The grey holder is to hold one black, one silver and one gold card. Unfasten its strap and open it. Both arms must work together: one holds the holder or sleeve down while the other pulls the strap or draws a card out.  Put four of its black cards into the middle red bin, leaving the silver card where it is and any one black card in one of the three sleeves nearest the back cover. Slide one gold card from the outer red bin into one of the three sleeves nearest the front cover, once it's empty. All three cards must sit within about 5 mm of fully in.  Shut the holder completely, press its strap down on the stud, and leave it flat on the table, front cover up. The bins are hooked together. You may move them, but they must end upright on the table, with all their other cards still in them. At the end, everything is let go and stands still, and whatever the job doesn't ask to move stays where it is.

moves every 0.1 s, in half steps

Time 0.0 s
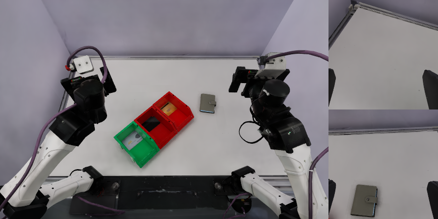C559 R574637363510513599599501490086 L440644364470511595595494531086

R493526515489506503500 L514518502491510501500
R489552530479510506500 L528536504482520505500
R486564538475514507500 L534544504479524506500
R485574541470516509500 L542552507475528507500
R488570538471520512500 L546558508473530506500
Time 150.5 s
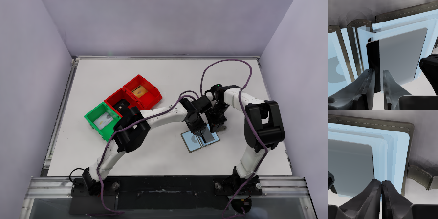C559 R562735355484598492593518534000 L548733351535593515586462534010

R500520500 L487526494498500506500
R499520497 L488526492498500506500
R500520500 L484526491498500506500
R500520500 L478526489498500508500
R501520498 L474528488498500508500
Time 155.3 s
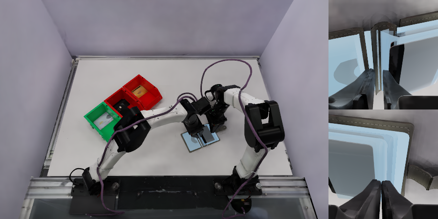C559 R562735355484598492593518533000 L545736349529595513588468535010

R500520500 L513480504502500492500
R500520500 L513482504502500494500
R500520500 L513482504502500494500
R500520500 L513484504502498494500
R500520500 L511488504502498494500
R500520500 L511490504502498494500
R500520500 L511490504502498494500
R500520500 L511490504502498494500
R500520500 L510492503502498494500
R500520500 L510492503502498494500
R501520498 L510492503
R500520500 L509492505
R500520500 L509492505
R500520500 L509492505
R500520500 L509494505
R500520500 L507494504
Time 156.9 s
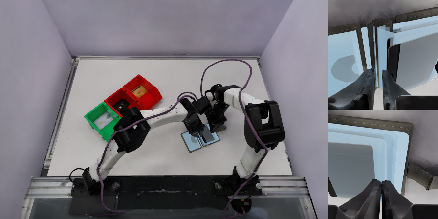C559 R562735355484598492593518533000 L545735350529595513588468535009

R500520500 L507494504
R500520500 L507494504
R498520499 L507498504
R498520499 L505502504
R498520499 L505504504
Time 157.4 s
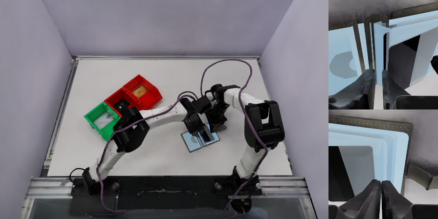C559 R562735355484598492593518533000 L546733350530594514588467535009

R499520497 L505506504
R498520499 L505506504
R499520497 L505506504
R499520497 L505506504
R498520499 L505506504
R498520499 L505506504
R498520499 L501506503
R499520497 L497506501
R498520499 L494506500
R498520499 L490508497
R499520497 L487512496503500490500
R499520497 L480516492505502483500
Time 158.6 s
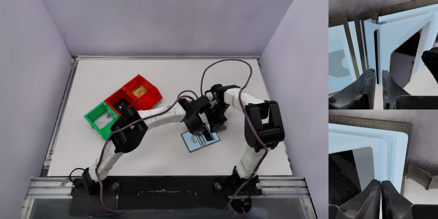C559 R562735355484598492593518533000 L547731350536592518585460534009

R499520497 L478514491508502475500
R499520497 L478512491508504473500
R498520499 L475512492506504473500
R498520499 L476516490506504473500
R499520497 L475518492506504473500
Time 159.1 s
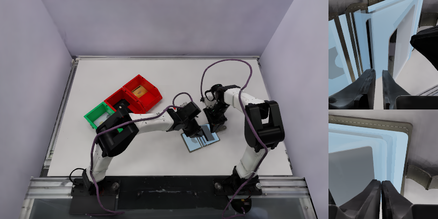C559 R562735355484598492593518533000 L547729349555580526574440530009

R499520497 L475522494506504473500
R498520499 L474528496508504475500
R498520499 L466546496507504479500
R499520497 L462558494505504483500
R499520497 L462562494505504485500
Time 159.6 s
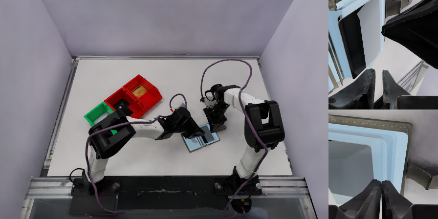C559 R562735355484598492593518533000 L548725349576555533551417521009

R499520497 L466560496505504483500
R498520499 L468560494505502483500
R499520497 L468572494505502485500
R499520497 L466588494504502489500
R499520497 L464598495
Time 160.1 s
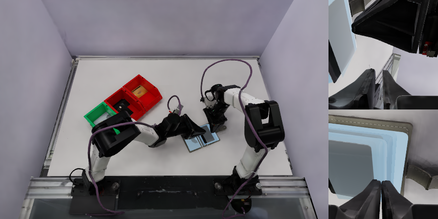C559 R562735355484598492593518533000 L549720349587531537529405512009

R499520497 L464598495494502513500
R499520497 L466590496492502520500
R498520499 L464594495490502526500
R498520499 L463610493486502531500
R498520499 L460616494485500535500
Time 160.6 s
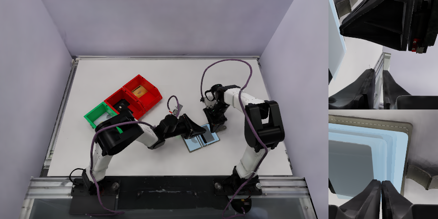C559 R562735355484598492593518533000 L548720349590522538521403508009

R499520497 L463612493485500533500
R499520497 L469592490487502529500
R498520499 L480560490491502522500
R499520497 L490534491493502515500
R498520499 L494520494495502511500
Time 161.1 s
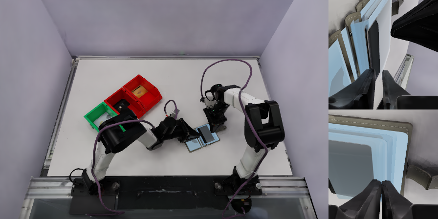C559 R562735355484598492593518533000 L544731349587535536532406513009

R499520497 L495514494496500507500
R498520499 L499506497
R499520497
R498520499 L502494501
R498520499 L504492501
